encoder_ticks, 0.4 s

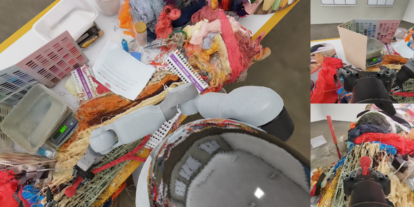R joints -31 91 -45 79 5 -25 -33, 233 378 74, -12 82 -56, 98 18 6, 23. L joints 137 -53 -87 -124 -53 15 27, 289 433 243, 79 -22 -58, -26 -97 1, 101. Camera 111 18 1020, 16 -15 -98, -68 -73 0
1694,3080,1538,2944,2110,1767,1676,23,3611,1450,1054,641,1450,2217,2361,101

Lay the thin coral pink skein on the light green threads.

1711,2979,1587,3110,2149,1722,1635,0,3611,1450,1054,641,1450,2217,2361,101
